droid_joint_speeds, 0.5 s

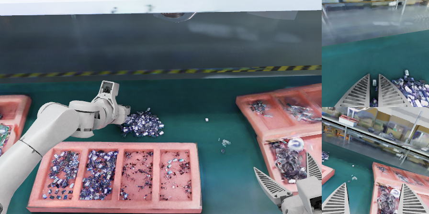R joints -156 6 5 -167 -21 -23 17, 360 -258 164, 93 0 -37, 12 -94 31, 119. L joints 52 45 39 -98 -71 48 26, 691 171 17, 69 -20 -70, -28 -96 0, 17. Camera 10 46 796, 66 -1 -75, -3 -100 -1

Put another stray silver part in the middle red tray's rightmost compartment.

[0.00, 0.00, 0.00, 0.00, 0.00, 0.00, 0.00, 0.01, 0.01, 0.00, 0.00, 0.00, 0.00, -0.02, 0.00, 1.00]
